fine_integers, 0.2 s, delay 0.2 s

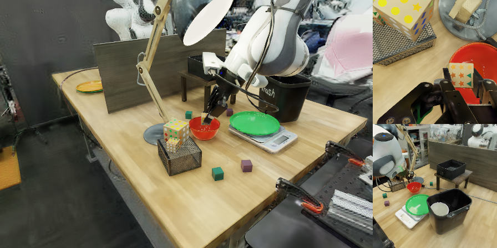R 488 132 102, 33 32 -89, 77 -63 6, 30. Camera 29 567 434, 69 -53 -49, -61 -79 -2
48807,13166,10228,-26259,-12623,-6760,2992

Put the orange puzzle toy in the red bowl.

51863,11926,9793,-25515,-13273,-6207,2
